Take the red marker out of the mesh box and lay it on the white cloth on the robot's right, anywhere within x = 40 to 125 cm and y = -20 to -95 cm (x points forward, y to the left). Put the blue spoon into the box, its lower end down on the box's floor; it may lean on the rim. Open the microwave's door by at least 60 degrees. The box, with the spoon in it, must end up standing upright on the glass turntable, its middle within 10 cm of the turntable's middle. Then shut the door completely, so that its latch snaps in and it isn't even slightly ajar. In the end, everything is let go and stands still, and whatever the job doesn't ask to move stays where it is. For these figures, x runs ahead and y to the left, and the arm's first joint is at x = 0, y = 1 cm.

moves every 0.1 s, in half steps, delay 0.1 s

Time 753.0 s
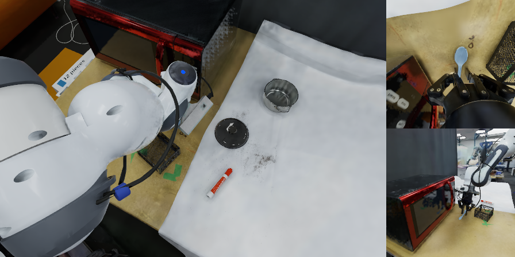C565 R476712361480596519442504419030e454571270

R507500502501496494500
R507502499
R507502497
R506500495
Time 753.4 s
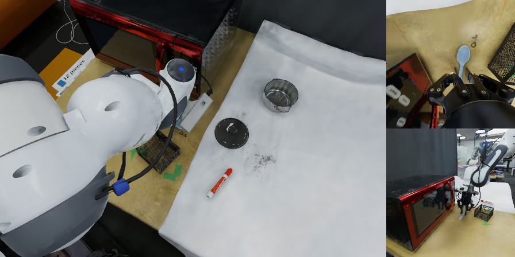C565 R477712361482597518444505418030e453571270

R503498497
hold
hold
hold
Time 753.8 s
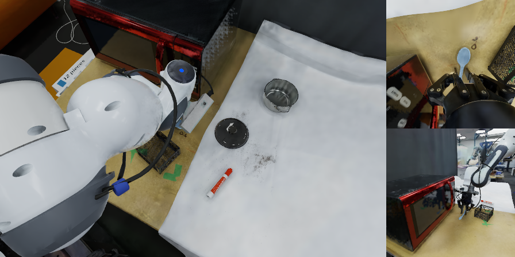C565 R477712361483597519444506418030e453571271

R497498497
R497498497
R497498497
R497498497
R497498497
R497498497
R497498497498500501470
R497498497498500501470
R500498497498500501472
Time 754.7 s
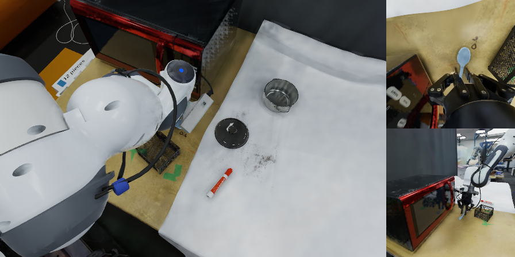C565 R477712361483597519444506418018e453571271

R500498497498500501482
R500498497498500501487
R500498497498500501487
R499476496498500501487
